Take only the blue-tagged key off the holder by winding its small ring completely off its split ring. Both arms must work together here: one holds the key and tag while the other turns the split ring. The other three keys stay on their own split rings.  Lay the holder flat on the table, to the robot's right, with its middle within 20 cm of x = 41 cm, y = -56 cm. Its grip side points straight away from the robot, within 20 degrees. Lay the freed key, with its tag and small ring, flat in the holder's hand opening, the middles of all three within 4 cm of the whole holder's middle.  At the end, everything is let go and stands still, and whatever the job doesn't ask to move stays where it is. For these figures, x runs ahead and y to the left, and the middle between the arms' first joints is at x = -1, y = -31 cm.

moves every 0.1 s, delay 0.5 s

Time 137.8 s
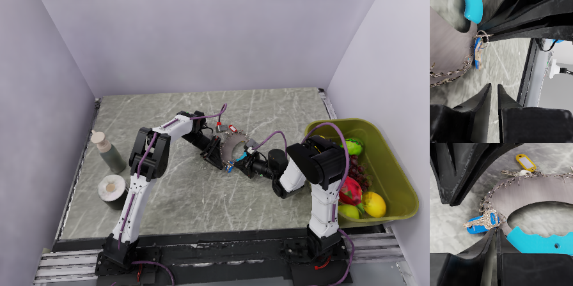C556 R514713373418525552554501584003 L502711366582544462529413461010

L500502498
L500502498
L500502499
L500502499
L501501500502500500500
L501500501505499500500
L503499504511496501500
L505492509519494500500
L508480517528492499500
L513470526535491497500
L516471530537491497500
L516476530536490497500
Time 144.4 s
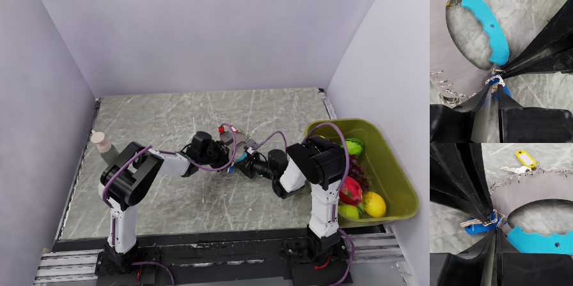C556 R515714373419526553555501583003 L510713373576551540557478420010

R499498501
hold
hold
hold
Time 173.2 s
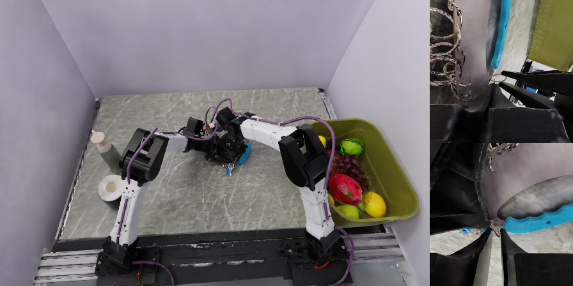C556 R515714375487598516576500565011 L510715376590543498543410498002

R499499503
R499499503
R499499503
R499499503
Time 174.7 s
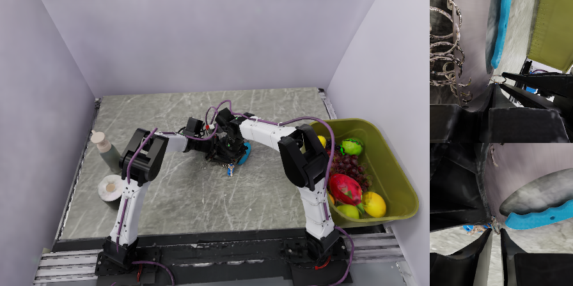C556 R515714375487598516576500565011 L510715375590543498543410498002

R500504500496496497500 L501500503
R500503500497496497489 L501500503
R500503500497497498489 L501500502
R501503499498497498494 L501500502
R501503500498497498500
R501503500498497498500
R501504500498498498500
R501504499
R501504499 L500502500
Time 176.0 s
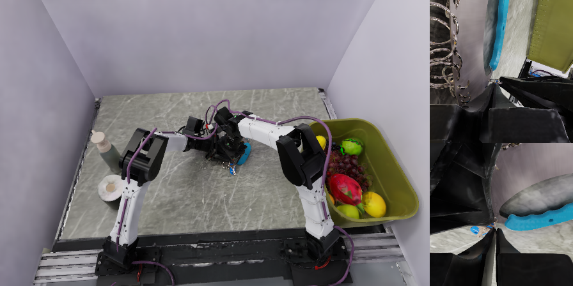C556 R514714375488598513574500567002 L510714376590543498543410497002

R501503499
R501502499
hold
hold
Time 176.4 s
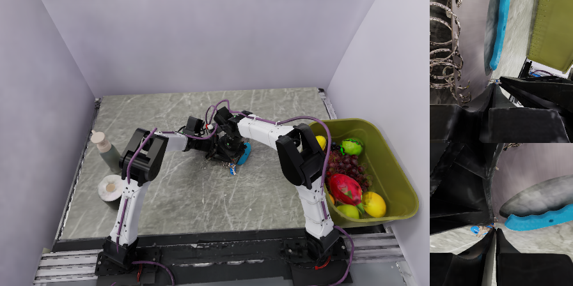C556 R514714375488599513574500567002 L510714376590543498543410497002

hold
L499499501
L498499501
L498499502
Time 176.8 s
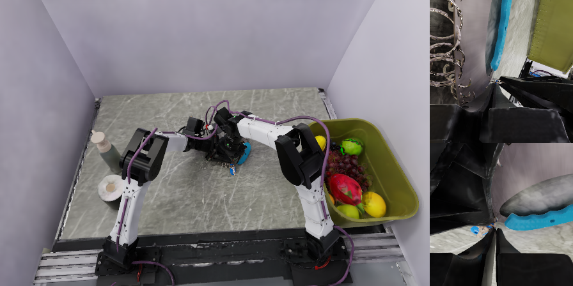C556 R514715375489599512574500567002 L510715376590543498543410498002

L497499502
L496499502
L496498503
L496499503
L496499502
L497499502
L497498502
L497498501
L497498501
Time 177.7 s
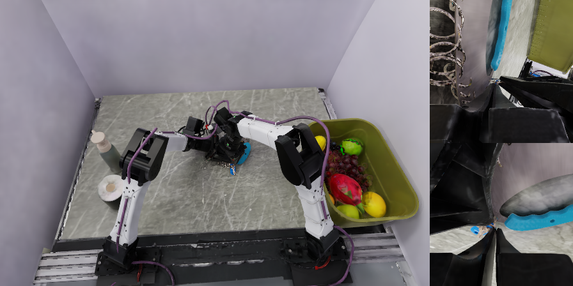C556 R514715375488599512574500567002 L510715376590543498543410498002

L498498501
L499498501
L499498500
L499498500
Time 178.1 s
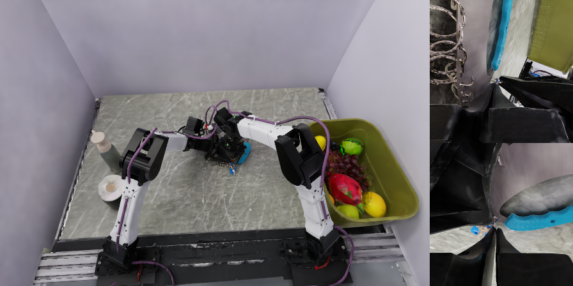C556 R514715375488598513574500567002 L509715377590543498543410498002

hold
hold
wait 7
R501499499
R501498499
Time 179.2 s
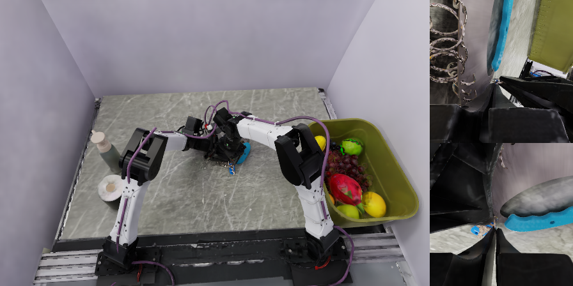C556 R514715375488598513574500568002 L509715377590543498543410498002

R501497499
R501497499 L500499500
R501496499 L500500500
R501495499 L501500499
R501495499
R501495499
R501495499
R501495499
R501495499
R501495499
R501495499
R501495499
R501494499
R501492499
R501491499
R501490499
R501491499
R501491499
R501491499
R501491500
R501491500
R501491500
R501491500
R501491500
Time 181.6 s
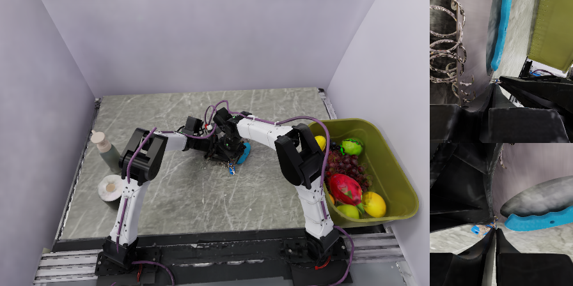C556 R514715375488598513574500568002 L509715377590543498542410497002

R501491500
R501491500
R501492500
R500493500 L499502501
R500494501 L499503501
R500495501 L499504501
R500495501 L499504502500498503499
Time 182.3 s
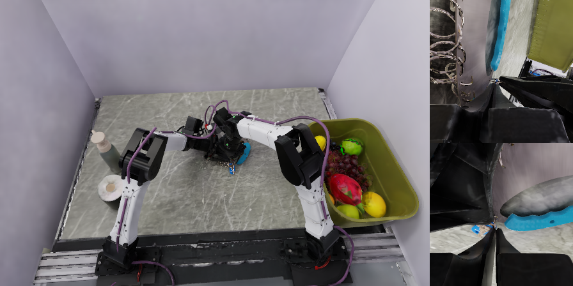C556 R514714375488599512574500568002 L509714377591541497541409497002

R499496502 L499504502500498503499
R499496502 L499504502500498503499
R499496502 L498504502500498503499
R499496502 L498504502501498503499
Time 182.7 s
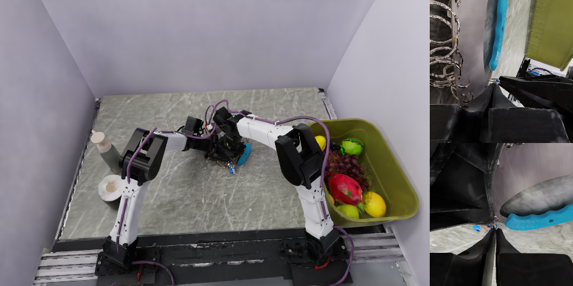C556 R514714374489599512574500568002 L509714376591541497541409497002

R499496502 L498504502
R499496502 L498504502
R499497502 L498503501
R499497502 L498503501
R500497502 L498502500
R500498502 L498503500
L499503499
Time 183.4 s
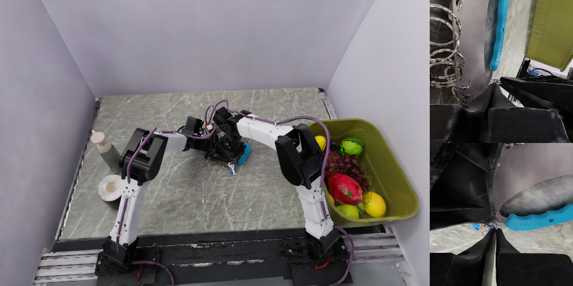C556 R514714374489599512574500568002 L509714377591541497541409497002

L499503499
L499503499
L499503499
L499503499
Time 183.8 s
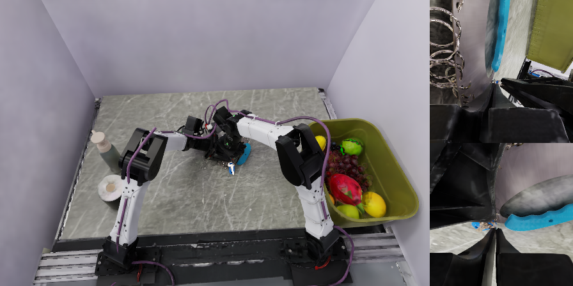C556 R514713374489599512574500568002 L509714377591542498542409497002

L499503499
R500500501 L500502498
R500501501 L501501498
R500502501 L502501497
R500503501 L503500497
R500503501 L503500497
R500503501 L502500497
R500503501 L502500496
R500503501 L501500496
R500503501 L500500496
R500503501 L500499497
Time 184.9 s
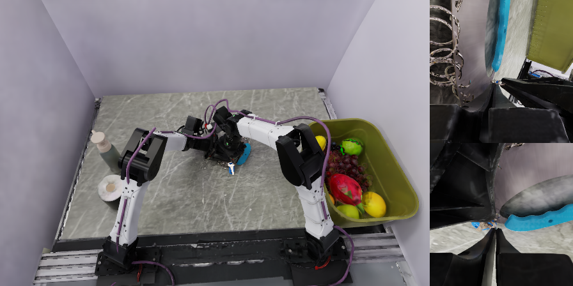C556 R514713374488599512574500568002 L509714377590543499543410497002

R500503501 L500500498
R500503501
R501503500
R501503500
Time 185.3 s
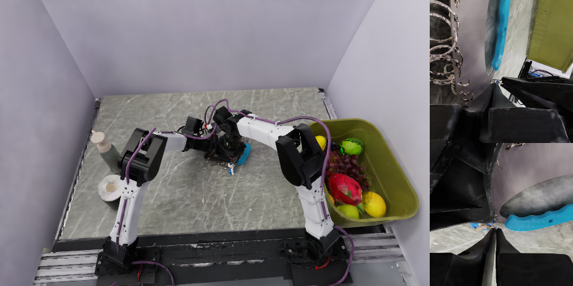C556 R514713374488599512574500568002 L509714376590543499543410497002

R501503500
R501502500
L501498498
L501498498
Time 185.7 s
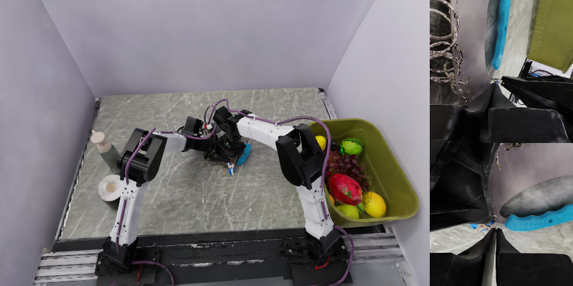C556 R514713375488599512574500568002 L509714376590543499543410497002

L501498498
L501498499
L501498499
L501498499
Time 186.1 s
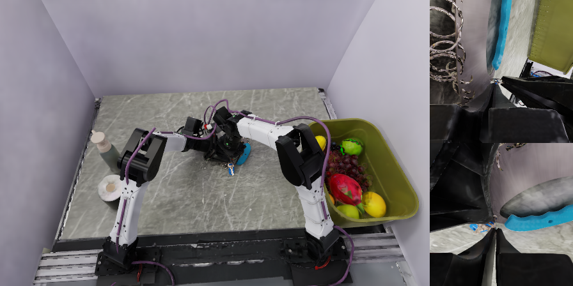C556 R514714375488598512574500568002 L509714376590544499544410497002

L501498499
L501498499
L501498499
L501498499
L501498499
L501498499
L501498499
L501498499
L501498499
L501498499
L501498499
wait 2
L502499500
R501501500 L503499501
R501501500500500500514 L504499501
R500501500500500500506 L504499501
R499500501500500500505 L504499502
R490497502501499504500 L504500503
R484496502501499505500 L504500504
R483496503501498506500 L504500504
R483496503501498505500 L504500504
R482496503501498506500 L504500504
R482495504501498506500 L504501503
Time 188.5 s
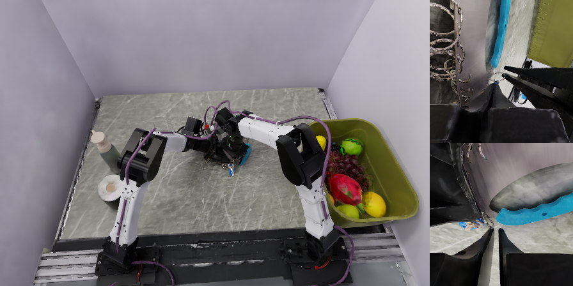C556 R518714374494599512575497566006 L509714375590544498544410499002

R482496504501498506500 L503502503
R482495504501498506500 L502503502
R485497503501499505500 L500504502
R489500501500499504500 L500504501
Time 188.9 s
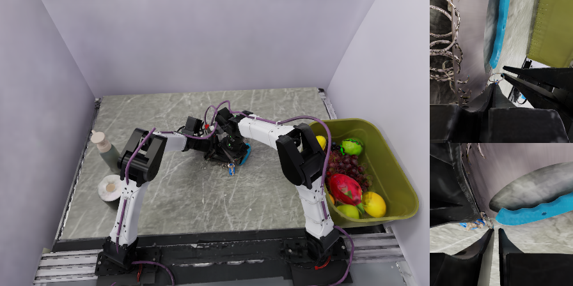C556 R518714374494599512575497566006 L509713376590543498543410498002

R492503499 L500502501
R494503499
R496503501
R498503501
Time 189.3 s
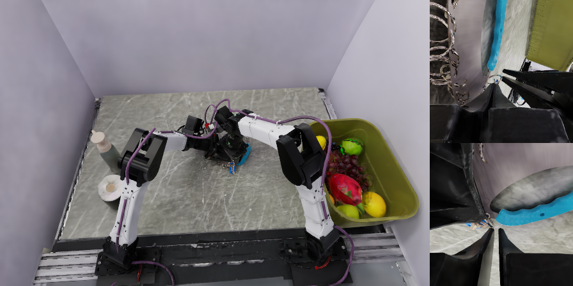C556 R516713376491599513575498567006 L510714377590543499543410498002

R499503501
R499503501
R500503500
R501503499
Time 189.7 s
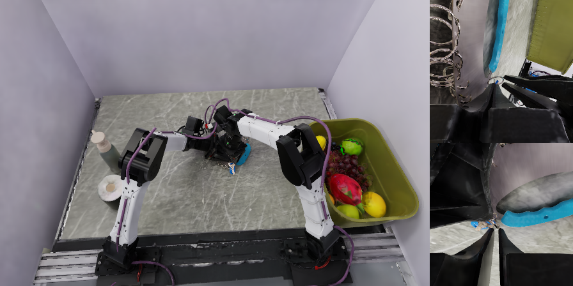C556 R514712375489599513574500567006 L510714377590543499543410498002

R501503499
R501503499
R501502499
R501502499
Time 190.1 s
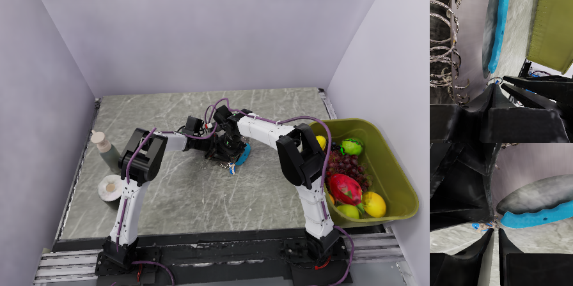C556 R514712376488598513574500567006 L510714377590543499543410498002

hold
hold
hold
hold
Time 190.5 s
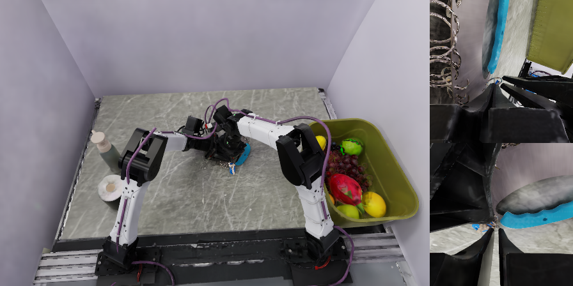C556 R514713376488598513574500567006 L510714377590543499543410498002

hold
hold
hold
R501500500500500499513 L499501500
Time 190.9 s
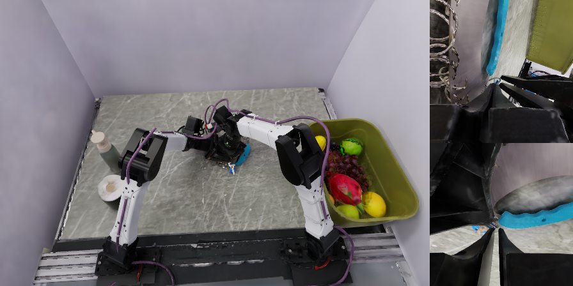C556 R514713375489599513574500567006 L510714377590543499543410498002

R501501500500500499513 L499502500
R501502500500500500509 L499502499
R501502500 L499502499
R500503499500499500500 L498502498
R499503498500498500500 L496502497
R498503498500496500500 L495502496
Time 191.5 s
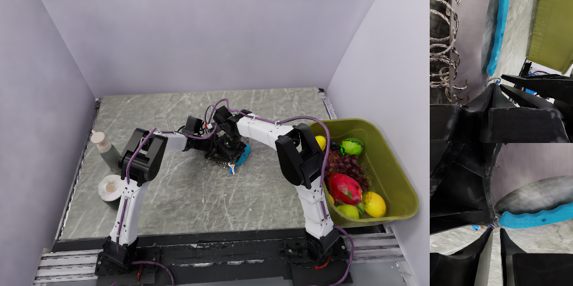C556 R514713375489599513574500567019 L510714377590543499543410498002

R497503497500495500500 L494502494
R498503497500495500500 L494502494
R499503497500495500500 L493502494
R500503497500495500500 L494501495
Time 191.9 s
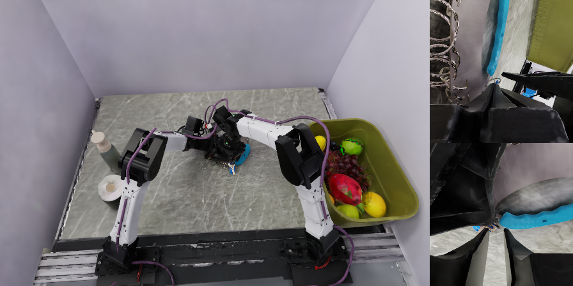C556 R513713375488598513574500567019 L510714377590543499543410498002

R500503497500495500500 L494500496
R501503497500496500500 L495500496
R501503497499496500500 L495499496
R502503497499497500500 L495498497
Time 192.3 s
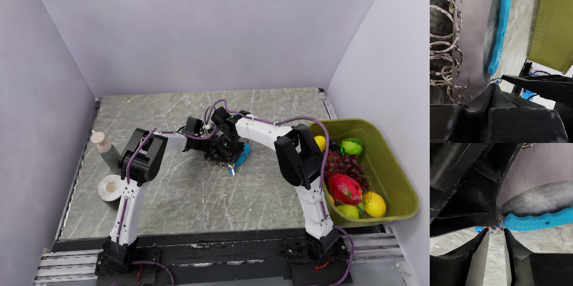C556 R512713375488598514572500569019 L509715376590543499543410498002

R502502497 L496496499
R502502498 L497495500
R502501498 L498496500
L500496500
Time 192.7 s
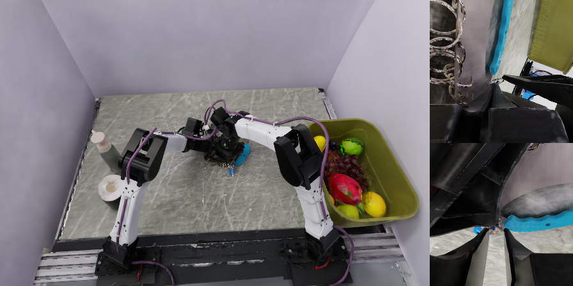C556 R511714375487598514571499570019 L509716375590544498544410498002

L501496500
L501496499
R500498501 L501496500
R500498501 L501496499
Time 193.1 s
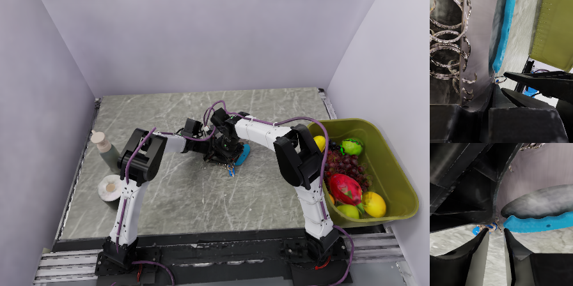C556 R511714374487598513570500572019 L508716375590544499543410498002

R500498501 L501498499
R500498501
R500498501
R500498501
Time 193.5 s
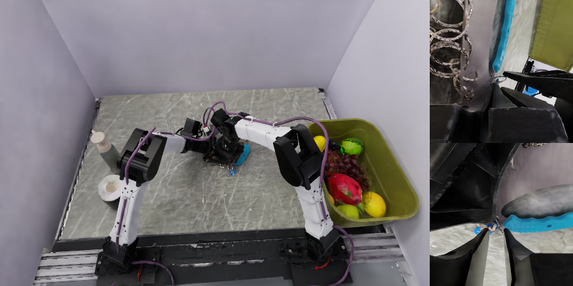C556 R512715374487598512569500572019 L508715375590543499543410497002

R499498501
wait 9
R500498501498497502500
R500499502496494505500
R500499502493490508500
R502502501490488510500
R504504501487486510495
R504509499485485510495
R503512495485485509493
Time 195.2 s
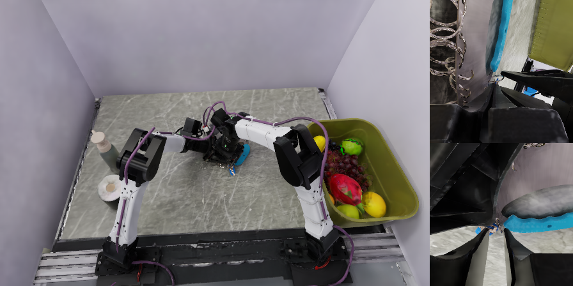C556 R511714374485598512568502573019 L508715375590543499543410497002

R503513491485486509500
R503510489487489507495
R502508491490491505500
R502508491492494503489
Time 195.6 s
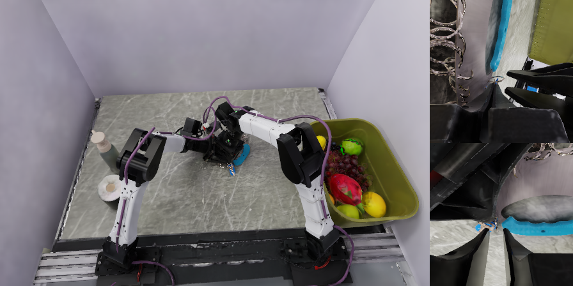C556 R510712378473596502558515580014 L508715375590543499543410497002

R502508492494497502491
R503509493494498501500
R503509494495499500500
R503509495495500499500
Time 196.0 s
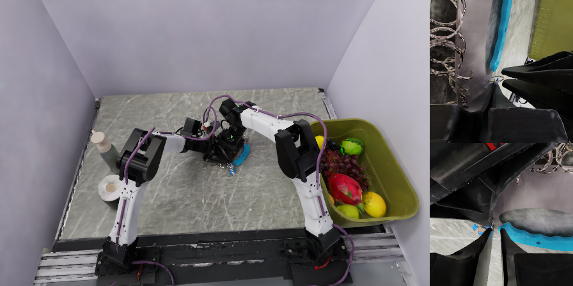C556 R510713377468594492549524584009 L508715375590543499543410497002

R502506497497500499500
R501503498
hold
hold
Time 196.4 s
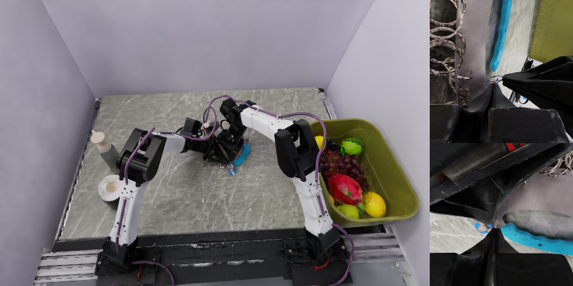C556 R510713376466593489546527585000 L508715375590543499543410497002

hold
R500495500
R500490500
R499488499502501499514 L499500500499501500499
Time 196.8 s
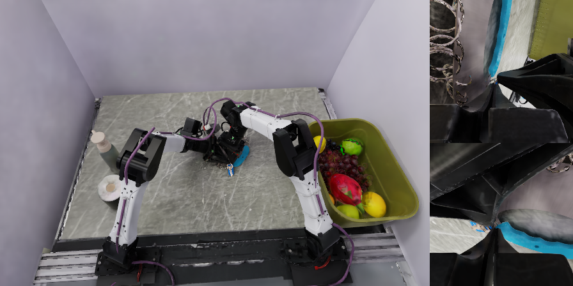C556 R511715375467593486546529584000 L508715375590543499543410497002

R498488499505502497509 L498501499499502500499
R497489498509503494516 L497501497498505500499
R496489496512504491506 L495503496499506500499
R495489495516505489506 L494504495498508500499
R492489493517506489500 L492504494498508499499
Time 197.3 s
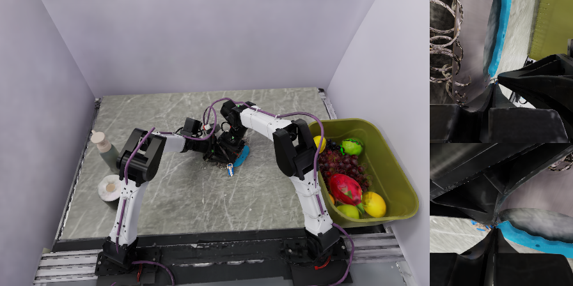C556 R511714375468593485546529584001 L508714375590543499543410497002

R492490495516506490500 L492504496498508499499
R492491496515507491500 L491504497499506499499
R493491498512506494500 L492504500500504499499
R495491498509506496500 L493504500500503499499
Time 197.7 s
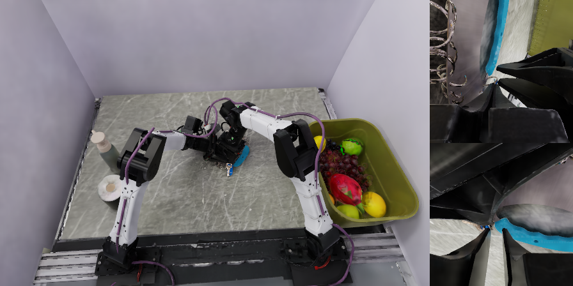C556 R512714374474596492549521585015 L508714374590544494543410497002

R496490499507505498500 L494503501
R497490499506504500500 L495503502
R497490499505503500500 L495503502
R497490499505502500500 L495503501
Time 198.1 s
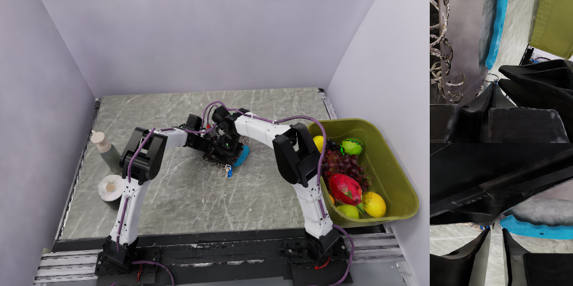C556 R511714373484599504552506585015 L507714373589544487543410496002

R497490500504502501500 L496503502
R497492500503501501500 L497504502
R498495500 L499505500
R499498502 L500504498
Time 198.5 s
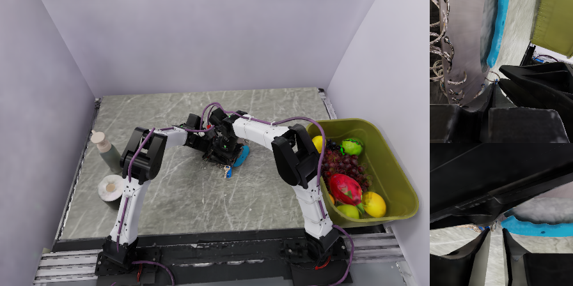C556 R511714372485599507555503584016 L506714373589544486543410495002

R501501503 L500503497
R501501503 L500503497
R501501502 L501503497
R501501502 L500503497
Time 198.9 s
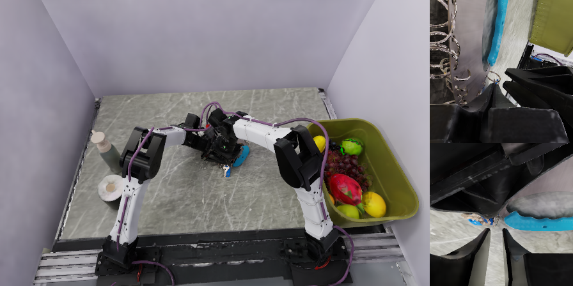C556 R509711372485598510556500583016 L505714374590542486542409495002

L500503497
L500503497
L500503498
L500503498
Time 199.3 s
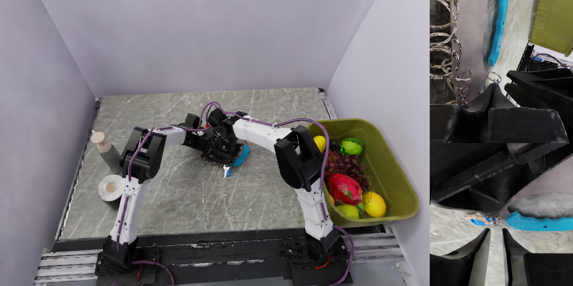C556 R509711372484598510556500583016 L505714374590542486541409495002

L500502498
L500502498
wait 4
R500502500500501500506
R500503500500502500506
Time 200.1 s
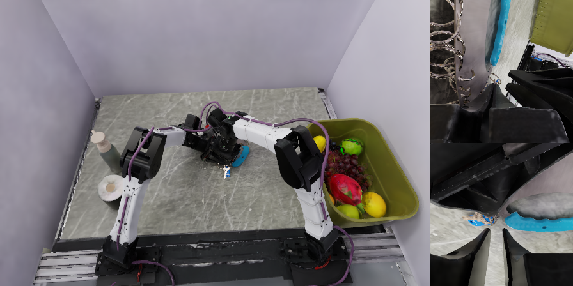C556 R509711372484598510556500583016 L505715373590542485542409496002

R500506500500504500500
R500508500499506500500 L500500502
R501508500499506499500 L500501502
R500508501499506499500 L501501502
R501508501499505499495 L501501503
R500508501499505499495 L501501503
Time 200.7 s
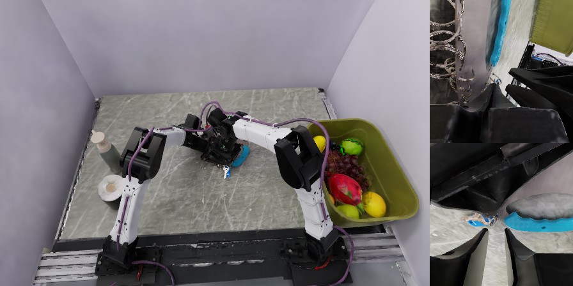C556 R509712372484598511556500583021 L505715373590542485542409496002

R501508501499504499491 L501501504
R501508501499504499494 L502501504
R501508501499504498500 L502500504
R501508500499503498500 L502499504
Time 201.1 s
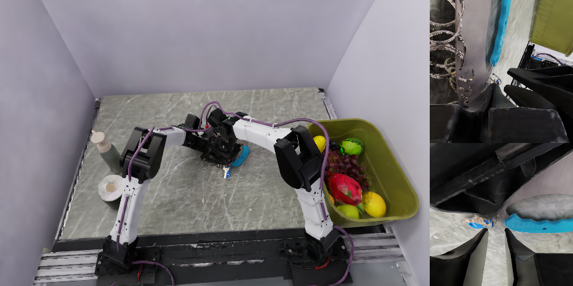C556 R508712372484598511558500582021 L505715373590542485542409496002

R501508500498503498500 L501499505
R501507500 L501499505
R500504500 L501499504
hold
